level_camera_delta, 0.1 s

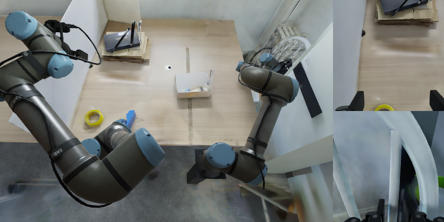R 937 1016 818, 84 51 -16, -22 5 -97, 28. L -406 591 575, 0 89 46, 100 1 -2, 87. Camera 1006, 1 88 47, 100 -1 0

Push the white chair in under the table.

R503499501500500498501
